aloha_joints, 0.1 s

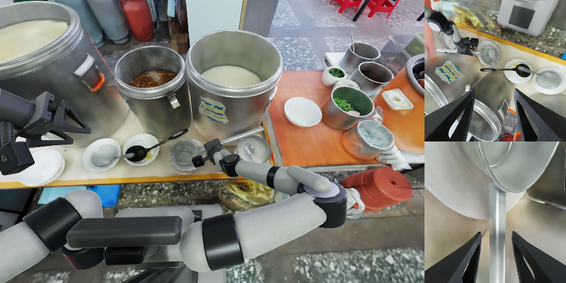R joints -92 71 -114 -128 -8 21 -7, 409 -150 77, 62 29 -73, 63 36 68, 42. L joints -59 138 -10 -130 80 -71 -99, 246 164 464, 12 -39 -91, -24 88 -41, 54. Torso joints 334. Base. Camera 29 -132 807, 49 -4 -87, -3 -100 2
[-1.021, 2.408, -0.169, -2.269, 1.393, -1.235, -1.732, 0.60, -1.612, 1.241, -1.984, -2.232, -0.143, 0.371, -0.124, 0.47, 0.334, 0.000, 0.000, 0.000]

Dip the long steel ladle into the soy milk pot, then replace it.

[-1.021, 2.408, -0.169, -2.269, 1.393, -1.235, -1.732, 0.60, -1.589, 1.215, -1.972, -2.219, -0.134, 0.386, -0.113, 0.00, 0.334, 0.000, 0.000, 0.000]
